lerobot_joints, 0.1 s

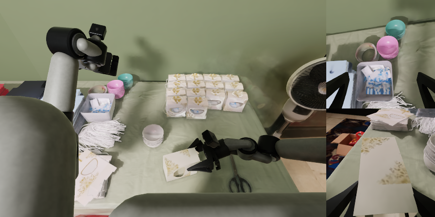R joints -40 55 -81 -93 30 -33 -44, 325 -24 61, -20 93 -32, 98 21 1, 54. L joints -17 24 10 -127 39 89 19, 593 284 264, 74 13 -66, -2 -98 -21, 90. Torso joints 499. Base. Camera 65 59 566, 71 0 -70, 0 -100 0
{"right_j1.pos": -39.5, "right_j2.pos": 54.7, "right_j3.pos": -81.2, "right_j4.pos": -93.3, "right_j5.pos": 29.8, "right_j6.pos": -33.4, "right_j7.pos": -44.2, "right_grip.pos": 60, "left_j1.pos": -16.6, "left_j2.pos": 24.0, "left_j3.pos": 10.0, "left_j4.pos": -127.4, "left_j5.pos": 39.2, "left_j6.pos": 89.3, "left_j7.pos": 19.3, "left_grip.pos": 99, "t1.pos": 499.2, "forward.pos": 0.0, "left.pos": 0.0, "turn_left.pos": 0.0}

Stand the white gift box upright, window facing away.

{"right_j1.pos": -39.8, "right_j2.pos": 54.9, "right_j3.pos": -81.3, "right_j4.pos": -93.6, "right_j5.pos": 29.8, "right_j6.pos": -33.1, "right_j7.pos": -44.0, "right_grip.pos": 57, "left_j1.pos": -16.6, "left_j2.pos": 24.0, "left_j3.pos": 10.0, "left_j4.pos": -127.4, "left_j5.pos": 39.2, "left_j6.pos": 89.3, "left_j7.pos": 19.3, "left_grip.pos": 99, "t1.pos": 499.2, "forward.pos": -0.1, "left.pos": 0.0, "turn_left.pos": 0.0}
